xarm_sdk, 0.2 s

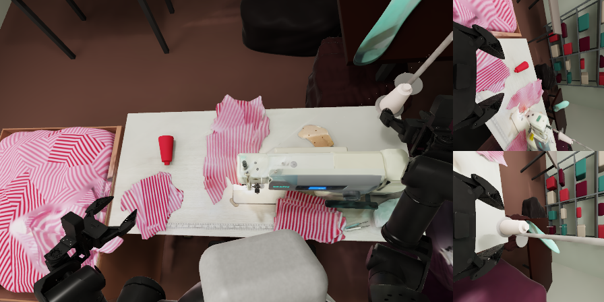R 574 -456 267, 81 -11 -57, -13 -99 0, 92. L 276 437 235, 75 -32 -58, -41 -91 -3, 92. Camera 150 -9 1072, 34 13 -93, 3 -99 -13
right.set_servo_cartesian([573.9, -456.4, 267.0, -179.9, -55.2, -7.9])
right.set_gripper_position(850)
left.set_servo_cartesian([276.2, 437.5, 235.3, -177.2, -54.5, -26.7])
left.set_gripper_position(850)

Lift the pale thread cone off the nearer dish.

right.set_servo_cartesian([595.9, -458.6, 243.9, -180.0, -55.1, -7.7])
